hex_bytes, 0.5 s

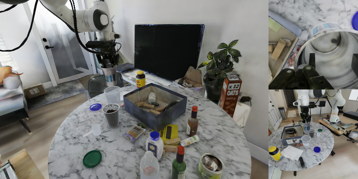R -170 270 813, -1 100 1, -93 -1 37, 54. Camera 574, -3 46 89, 100 7 0

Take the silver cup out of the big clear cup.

A6A6538047FF7E988C5E9
